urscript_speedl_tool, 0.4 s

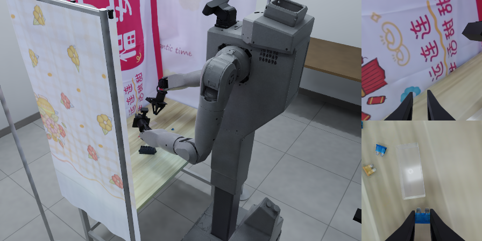R -171 1229 1888, -31 91 -27, -63 2 78, 17. L -271 1142 1729, -37 -3 93, 89 27 36, 16. Base. Camera 1311, 0 56 83, 100 0 0

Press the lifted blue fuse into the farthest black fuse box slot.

speedl(in_tool([0.031, 0.018, -0.021, -0.06, 0.52, 0.42]), a=5) # right
rq_move(245) # right
speedl(in_tool([0.000, 0.019, 0.021, 0.00, 0.00, 0.00]), a=5) # left
rq_move(207) # left
set_base([0.000, 0.000, 0.000])
